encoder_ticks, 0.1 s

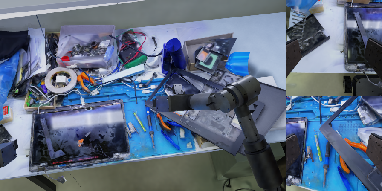R joints 118 -119 -90 -105 1 91 22, 450 -75 135, 49 29 -82, 10 -95 -28, 78. L joints 95 112 -86 -135 7 93 -13, 366 444 146, 55 1 -84, 2 -100 0, 78. Camera 39 61 912, 50 -7 -86, -14 -99 0
3387,691,1026,857,2061,3078,2298,78,3125,3322,1073,510,2130,3111,1903,78

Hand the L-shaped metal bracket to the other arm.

3527,655,977,926,1990,3159,2359,78,3125,3322,1073,510,2130,3111,1903,78
